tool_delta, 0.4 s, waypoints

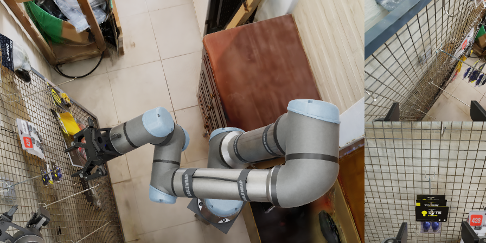R -310 1257 194, -84 48 -27, -31 0 95, 69. L -392 1152 12, -39 88 29, 58 -1 82, 87. Camera 1764, 0 97 24, 100 0 0

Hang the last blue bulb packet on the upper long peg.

done
